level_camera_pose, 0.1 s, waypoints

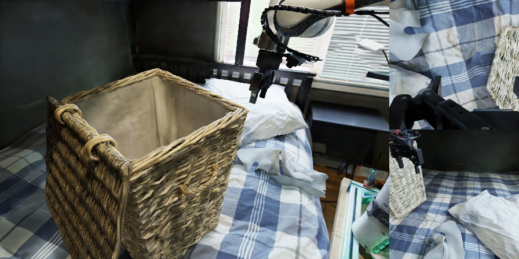R 221 318 715, -14 99 -6, -58 -13 -80, 85. Camera 734, 0 52 85, 100 -1 0
R555579429486599494442487420085

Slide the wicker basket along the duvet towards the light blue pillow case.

R533546417498600501432500427086
